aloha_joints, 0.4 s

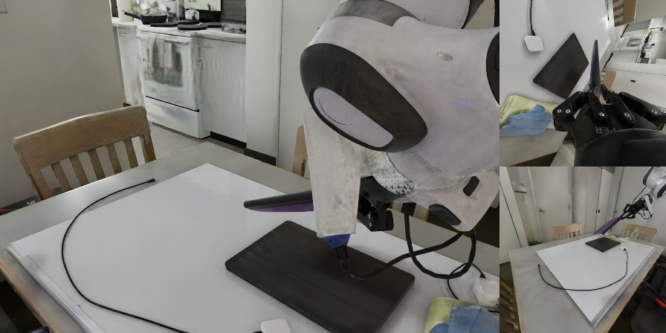R joints 2 18 -44 -119 68 108 -40, 547 -227 261, 50 58 -65, 43 49 76, 25. Camera 71 -466 535, 67 61 -42, 68 -74 0
[0.026, 0.306, -0.776, -2.069, 1.189, 1.879, -0.691, 0.28]

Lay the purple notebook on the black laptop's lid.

[0.023, 0.324, -0.781, -2.068, 1.212, 1.867, -0.707, 0.00]
